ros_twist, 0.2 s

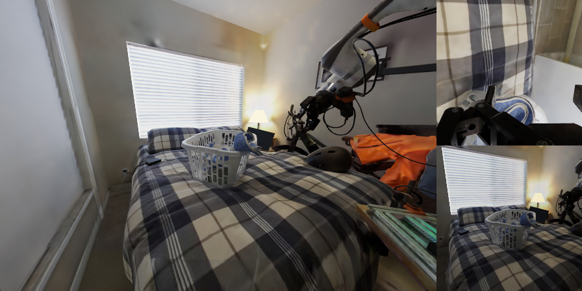R 325 -326 356, 57 47 -67, 41 55 73, 84. Camera 470 332 415, 30 -92 -24, -95 -31 0

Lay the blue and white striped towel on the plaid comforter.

twist: {linear: {x: 0.074, y: -0.114, z: -0.111}, angular: {x: 0.50, y: -0.54, z: -0.59}}
gripper: {position: 0.084}
